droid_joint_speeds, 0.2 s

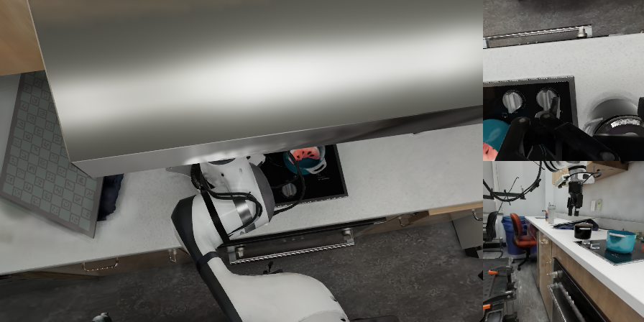R joints 4 6 10 -116 -3 118 20, 539 124 137, -7 -4 -100, 8 100 -4, 88. Camera 333 131 1084, 31 -4 -95, -15 -99 -1

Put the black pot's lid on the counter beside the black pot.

[0.07, 0.28, 0.00, 0.36, -0.01, 0.04, 0.20, 0.00]
